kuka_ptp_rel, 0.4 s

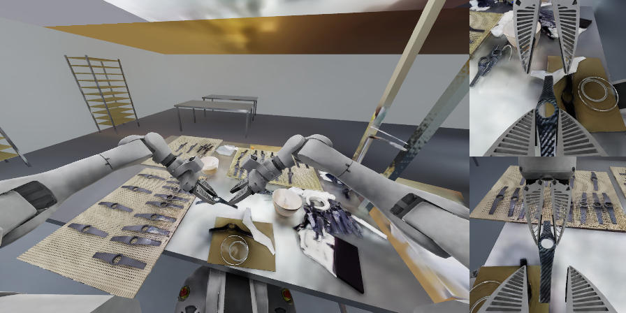R joints -26 -46 -45 -114 21 -53 61, 338 27 156, 5 67 -74, 100 -8 0, 58. L joints 25 59 47 -96 -22 20 -77, 344 111 134, -5 -66 -75, -100 8 0, 31. Base. Camera -120 25 613, 87 -1 -49, 1 -100 3

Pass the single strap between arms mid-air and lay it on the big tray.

R: GRIP(57.9)
L: GRIP(20.2)
SET_base({forward -0.3, left -1.3, turn_left 2.29})
